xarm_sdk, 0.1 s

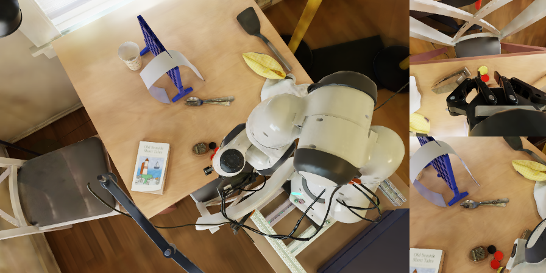R 266 225 41, 13 -1 -99, 19 98 1, 45. Camera 161 366 1236, 19 -13 -97, -60 -80 -1
arm.set_servo_cartesian([266.2, 225.1, 40.8, 179.3, 7.4, 169.1])
arm.set_gripper_position(430)

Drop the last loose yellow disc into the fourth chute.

arm.set_servo_cartesian([258.2, 220.5, 34.5, 180.0, 6.9, 169.6])
arm.set_gripper_position(423)
